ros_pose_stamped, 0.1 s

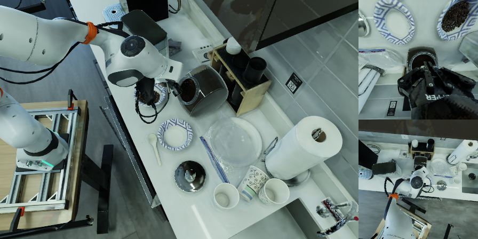R 578 151 177, 38 17 -91, -37 93 2, 6. Camera 544 -410 988, 3 46 -89, 100 -6 0
pose: {position: {x: 0.5778, y: 0.1507, z: 0.1770}, orientation: {x: -0.181, y: 0.960, z: 0.049, w: 0.209}}
gripper: {position: 0.0061}

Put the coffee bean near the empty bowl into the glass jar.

pose: {position: {x: 0.6022, y: 0.1550, z: 0.1578}, orientation: {x: -0.189, y: 0.954, z: 0.044, w: 0.227}}
gripper: {position: 0.0003}
